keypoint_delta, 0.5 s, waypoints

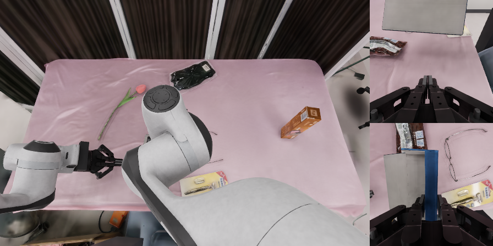R -39 666 191, 0 100 -3, 99 0 -13, 19. L -238 795 180, 80 59 8, 8 3 -100, 1. Camera 866, 2 92 40, 100 -2 0

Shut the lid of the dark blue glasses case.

R401512487521500502483500509 L418493490491510487494512479
